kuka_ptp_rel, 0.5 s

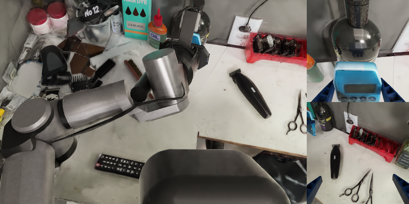R joints 21 -72 -72 -117 74 -79 78, 345 -410 233, 76 31 -57, 39 -92 2, 101. L joints -81 26 -53 -92 -153 -74 -154, 564 -82 99, 79 -27 -55, -28 -96 7, 59. Camera 3 41 831, 47 -3 -88, -1 -100 3

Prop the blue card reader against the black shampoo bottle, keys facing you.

L: PTP_REL {A1 1.46, A2 -2.14, A3 2.11, A4 0.75, A5 -2.75, A6 -1.24, A7 0.52}
L: GRIP(18.6)
